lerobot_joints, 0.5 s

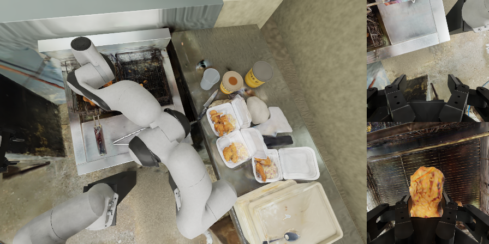R joints 31 56 11 -62 -6 123 83, 623 249 98, 3 11 -99, -100 -3 -3, 47. L joints 26 -49 10 -154 8 106 78, 236 428 326, 0 0 -100, -100 4 0, 66. Camera 186 -65 965, 22 -16 -96, -5 -99 15
{"right_j1.pos": 31.1, "right_j2.pos": 55.9, "right_j3.pos": 10.8, "right_j4.pos": -62.2, "right_j5.pos": -6.0, "right_j6.pos": 122.7, "right_j7.pos": 82.7, "right_grip.pos": 55, "left_j1.pos": 26.1, "left_j2.pos": -49.0, "left_j3.pos": 9.8, "left_j4.pos": -154.4, "left_j5.pos": 7.5, "left_j6.pos": 105.6, "left_j7.pos": 77.5, "left_grip.pos": 78}

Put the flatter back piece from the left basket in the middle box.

{"right_j1.pos": 31.1, "right_j2.pos": 55.6, "right_j3.pos": 10.9, "right_j4.pos": -62.7, "right_j5.pos": -5.9, "right_j6.pos": 122.6, "right_j7.pos": 82.6, "right_grip.pos": 55, "left_j1.pos": 26.1, "left_j2.pos": -49.0, "left_j3.pos": 9.8, "left_j4.pos": -154.4, "left_j5.pos": 7.5, "left_j6.pos": 105.6, "left_j7.pos": 77.5, "left_grip.pos": 78}
